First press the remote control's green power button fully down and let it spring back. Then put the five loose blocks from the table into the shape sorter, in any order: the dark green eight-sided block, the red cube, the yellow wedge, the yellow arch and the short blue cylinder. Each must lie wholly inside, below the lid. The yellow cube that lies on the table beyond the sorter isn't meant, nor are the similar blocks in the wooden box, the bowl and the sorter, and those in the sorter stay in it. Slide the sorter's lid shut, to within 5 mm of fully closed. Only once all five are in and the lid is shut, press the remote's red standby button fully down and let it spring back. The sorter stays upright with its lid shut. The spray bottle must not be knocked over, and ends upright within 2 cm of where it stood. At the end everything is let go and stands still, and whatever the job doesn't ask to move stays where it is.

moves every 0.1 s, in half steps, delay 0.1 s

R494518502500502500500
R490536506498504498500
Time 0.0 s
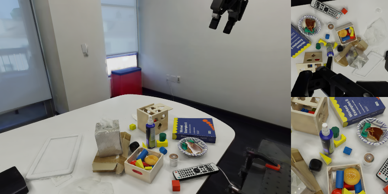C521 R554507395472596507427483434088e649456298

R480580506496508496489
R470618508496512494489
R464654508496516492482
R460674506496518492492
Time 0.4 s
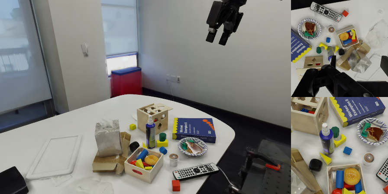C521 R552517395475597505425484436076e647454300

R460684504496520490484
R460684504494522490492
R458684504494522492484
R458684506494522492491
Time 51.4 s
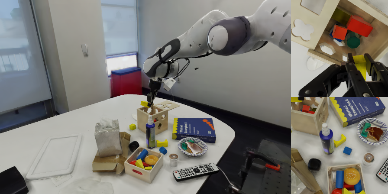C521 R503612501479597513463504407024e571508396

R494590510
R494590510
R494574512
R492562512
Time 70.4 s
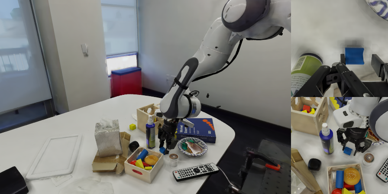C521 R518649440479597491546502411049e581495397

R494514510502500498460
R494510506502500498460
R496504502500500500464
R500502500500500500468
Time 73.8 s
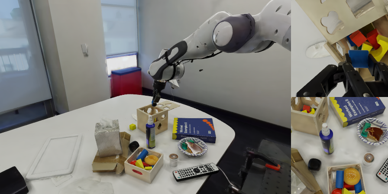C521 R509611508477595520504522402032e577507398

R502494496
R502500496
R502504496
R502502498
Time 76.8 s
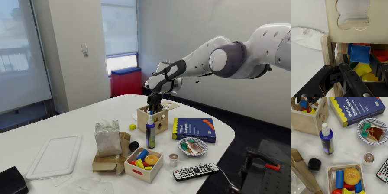C521 R505629510475595520552531420041e577529400

hold
hold
R506472486
R514446474
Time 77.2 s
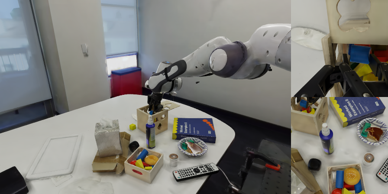C521 R505628511474594521552531420041e577528400

R516424470498502498500
R518406470496504498500
R522412468488522500495
R526430468482540502495
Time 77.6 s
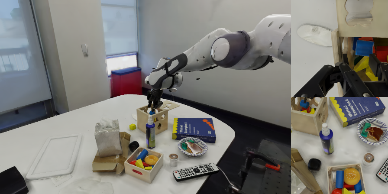C521 R504620511473594523551534421040e578520400

R532454466476566506489
R540470466470582508493
R542478468468594508487
R540478470468600508493
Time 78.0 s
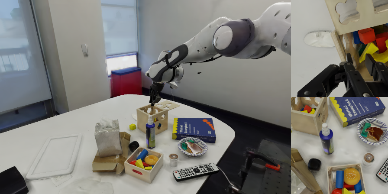C521 R506613510474594523523529407028e578511400

R538476470468602508487
R538472468468604508493
R540472468468604508487
R542470468468606508493
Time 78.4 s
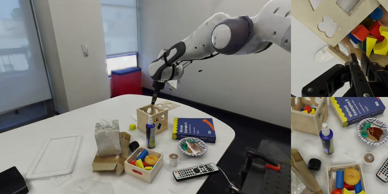C521 R508611510477595523474517405013e575508398

R540472470472598506489
R538472470474590506495
R530476476478568504495
R524480484482550502500
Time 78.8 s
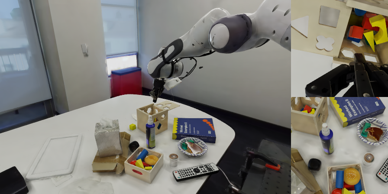C521 R510608509481596522434504425001e573505396

R522484484486532498500
R520486486490520498500
R516488484490512496500
R514488484492510496500
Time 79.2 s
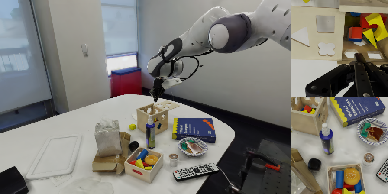C521 R512608509483596522424501435001e572504395

R514486484492508496500
R512486486492508496500
R510486486494506496500
R508490490496504498500
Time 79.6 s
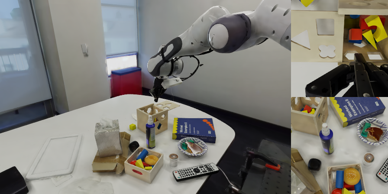C521 R512607508484597520423500437001e572504395

R506496492
R506502494
R504506494
R502504496
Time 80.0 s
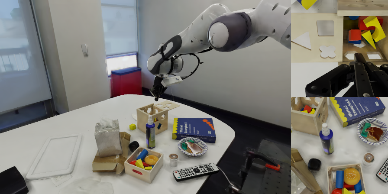C521 R513606508485597519422500438001e571503394

hold
hold
hold
hold
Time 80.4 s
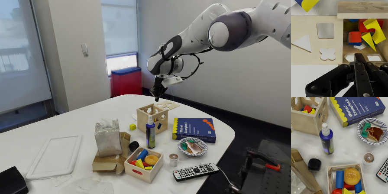C521 R514606507485597518422500438001e571502394

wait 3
R518504518504500502500
R538506534506500504500
R580510564512498510500
R614516586516498514500
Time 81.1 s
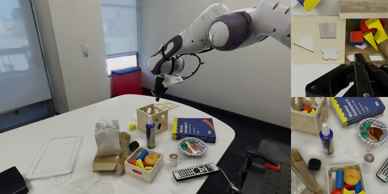C521 R516606509485597520421500438001e573502395

R640520600518496516500
R648522604518496518500
R634526600518496518500
R618530594520496518500
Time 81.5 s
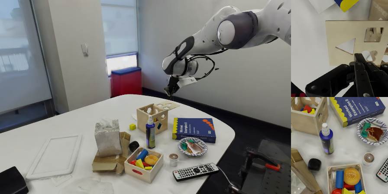C521 R537608522479594527421500438001e583503400

R576550574516496514500
R544566560514498510500
R510580544512498508500
R492586536510498506500
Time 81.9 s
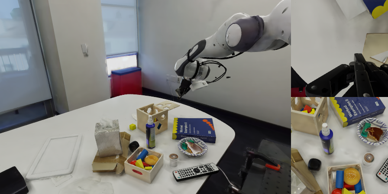C521 R552614529475592531421499438001e592508404

R476566520510498506500
R470542508508498504500
R462520496508498504500
R454504484508498504500
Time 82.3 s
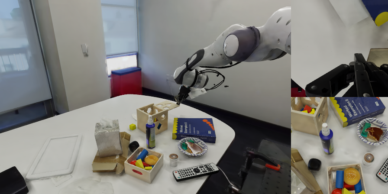C521 R550624528474591532422499438001e591515405

R442502470506500504500
R436502454
R432498444
R430494440
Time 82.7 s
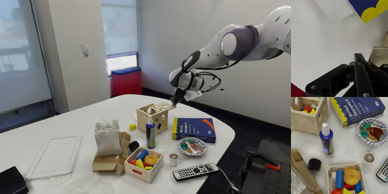C521 R541625524472590534422500437001e587514404

R434494442
R440492444
R456494456
R470494468
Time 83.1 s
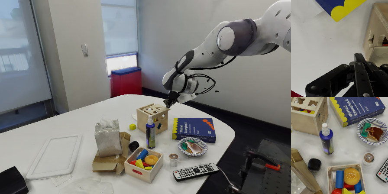C521 R530625516472590534423499437001e582510401

R480494476
R484494480
R492496488
R496496494
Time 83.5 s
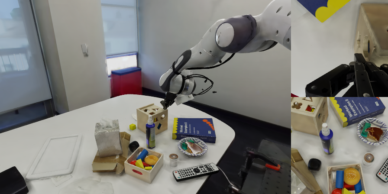C521 R526625512472590533423499437001e580507400

R498496498
hold
hold
hold
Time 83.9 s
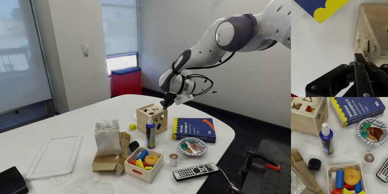C521 R526624511472590534422499437001e580506400

hold
hold
hold
hold
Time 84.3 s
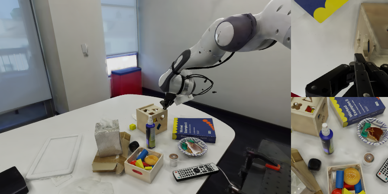C521 R525624511472590534422500438001e579506399

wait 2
R512486500
R526472498
R526446494
R526424490
R522420450494502496500
R518424410488506496500
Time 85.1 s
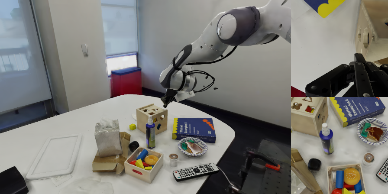C521 R527617511472589535421500438001e580500398

R514448364480512494500
R510468334476514492500
R508496324474516490500
R508514326476518490500
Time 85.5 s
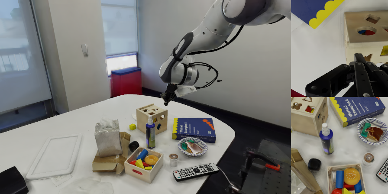C521 R526609495476592530418497443001e578485390

R510534326478518488500
R512546328480518490500
R512552330482518490500
R512554332482518490500
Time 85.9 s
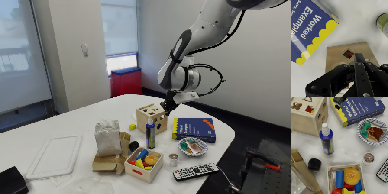C521 R526615469483596520413495452001e573476381

R510554334482518490500
R506552338484518490500
R502552340486518490500
R500552340486518490500
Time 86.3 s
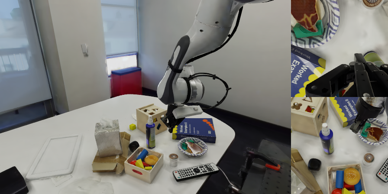C521 R528625443490599512408495461001e567474373

R498552342486518490500
R498552344486516490500
R494548366488514492500
R492544384490512492500
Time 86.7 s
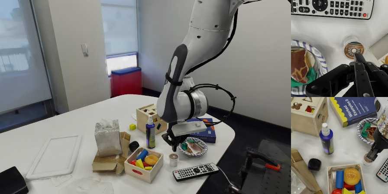C521 R529633417497600504404498471001e561473366

R490534420494510496500
R490526450496506498500
R486520478
R484514494
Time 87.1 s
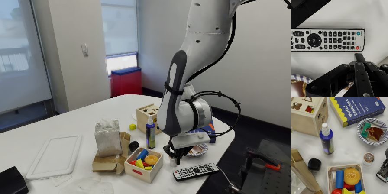C521 R531637404501600501403501476001e558473361

R482512502
R480512504
R480512504
R478510504
R480510504
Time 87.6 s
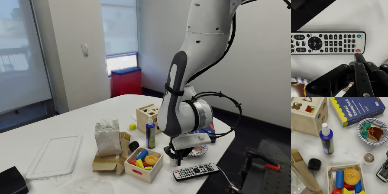C521 R531637403501600500403501476001e558473361

R482510506
R488510508
R494506508
R498504506
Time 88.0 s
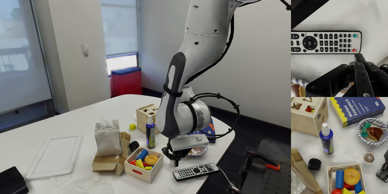C521 R529638403500600500403500476001e557474362

hold
hold
R500498496
R500498496
